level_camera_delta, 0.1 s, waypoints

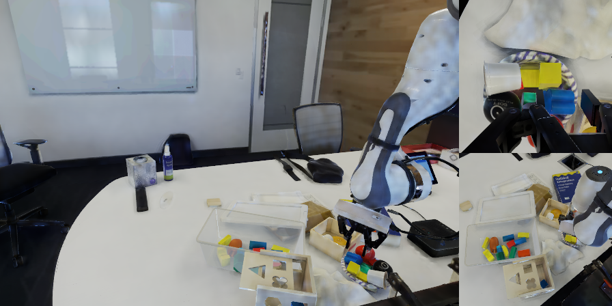R 399 556 679, 0 100 1, -75 -1 66, 44. Camera 676, 1 36 93, 100 -3 0

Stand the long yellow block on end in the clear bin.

R502512494500502500501
